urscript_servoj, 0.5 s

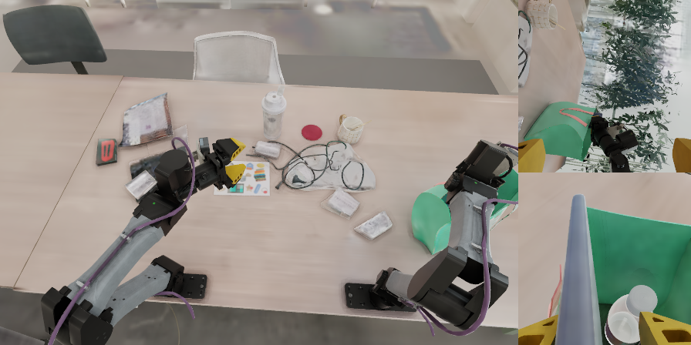R joints -30 73 58 -18 26 11, 294 -563 251, 44 -76 -49, -84 -53 7, 35. L joints -24 51 44 0 26 -93, 268 110 328, 64 -76 -12, 16 -2 99, 69. Camera -139 36 912, 53 3 -85, 6 -100 0
servoj([-0.5229, 1.2698, 1.0184, -0.3192, 0.4492, 0.1981]) # right
rq_move(158) # right
servoj([-0.4258, 0.8908, 0.7604, 0.0041, 0.4475, -1.6276]) # left
rq_move(64) # left

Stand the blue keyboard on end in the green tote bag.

servoj([-0.4005, 1.1216, 1.1602, -0.5726, 0.5439, 0.2538]) # right
rq_move(157) # right
